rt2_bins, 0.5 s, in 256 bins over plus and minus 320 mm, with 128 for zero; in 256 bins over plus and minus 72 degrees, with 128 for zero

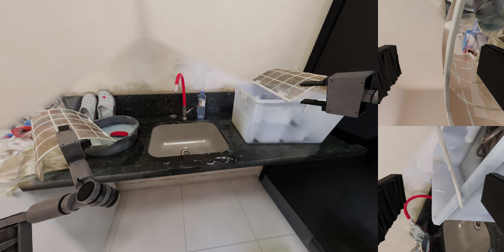R 749 -514 330, 92 35 -20, -5 -40 -92, 71. L 618 455 191, 71 70 7, 0 11 -99, 72. Base. Camera 208 -1 477, 87 -2 -50, -2 -100 1

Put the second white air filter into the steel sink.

0 128 128 128 128 128 128 0 128 128 128 128 128 127 248 128 128 128
